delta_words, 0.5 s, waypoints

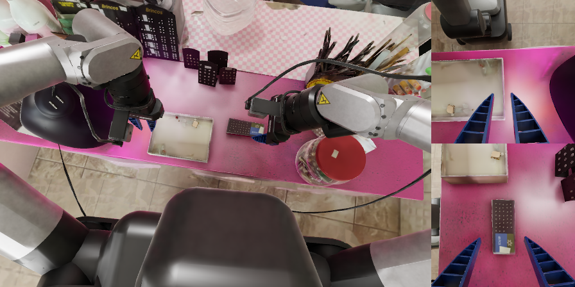R 123 647 192, -45 89 9, 16 -2 99, 68. L -195 627 184, -4 96 -29, -99 1 15, 26. Camera 718, 0 98 21, 100 0 0

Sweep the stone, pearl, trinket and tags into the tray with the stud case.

R up 6 away 2 tipaway 0 open 1 L up 5 away 1 tipaway 0 open 1
